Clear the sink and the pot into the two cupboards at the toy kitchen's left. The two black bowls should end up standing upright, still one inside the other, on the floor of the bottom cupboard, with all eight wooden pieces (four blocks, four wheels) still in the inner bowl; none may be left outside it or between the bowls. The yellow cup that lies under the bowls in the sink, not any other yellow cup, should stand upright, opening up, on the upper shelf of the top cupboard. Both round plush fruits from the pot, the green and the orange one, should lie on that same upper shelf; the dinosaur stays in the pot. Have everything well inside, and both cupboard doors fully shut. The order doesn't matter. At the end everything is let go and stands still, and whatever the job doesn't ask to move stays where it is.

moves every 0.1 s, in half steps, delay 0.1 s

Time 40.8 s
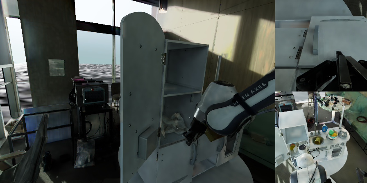C513 R566601399484594531411500455000e623481293

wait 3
R500498502
R497498505
R496498507
R496500509
R494500509
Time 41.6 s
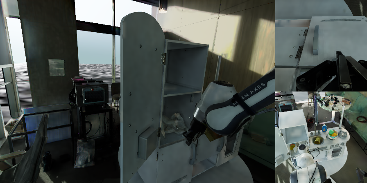C513 R566601400484594531411500455000e623481293

R493500513
R493498513
R500500500
hold
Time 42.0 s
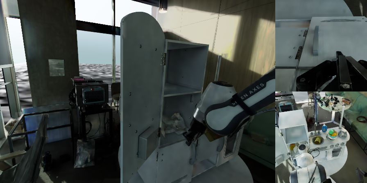C513 R566601400484594531411500455000e623481293

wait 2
R515482485
R533466468
R562432457500496498500
R587402444501492494500
R608372461502480488500
R620354481506472483500
